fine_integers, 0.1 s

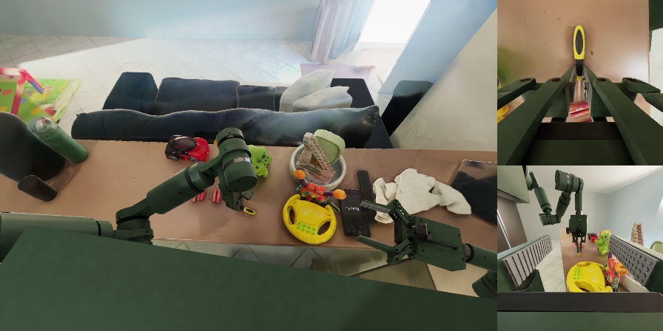R 333 -230 177, 19 98 0, 98 -19 0, 85. L 390 92 17, 0 0 -100, -96 30 0, 11. Base. Head 8 57. Camera 118 12 698, 54 8 -84, 15 -99 0
33325,-22959,17675,-13538,-11121,-13487,8520,39004,9159,1735,-18619,25269,-33,1088,0,0,0,1476,9977

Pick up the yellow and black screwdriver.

33314,-22971,17657,-13539,-11125,-13497,8520,38983,9178,1743,-18587,25294,-33,0,-18,15,0,1475,9960
